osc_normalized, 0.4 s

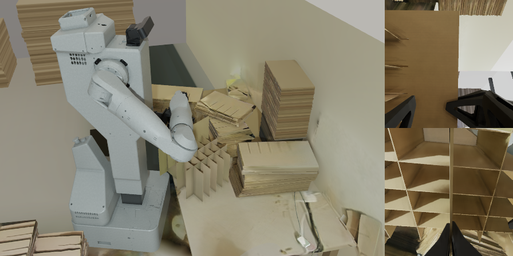R 314 67 298, 10 11 -99, -77 64 -1, 2. L 262 157 292, 97 -24 -1, 1 0 100, 72. Camera 514 -1540 1420, -8 82 -56, 99 10 0

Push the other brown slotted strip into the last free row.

[0.021, 0.006, -0.046, -0.014, 0.012, 0.004, 1.00, 0.000, 0.000, 0.000, 0.000, 0.000, 0.000, -0.61]
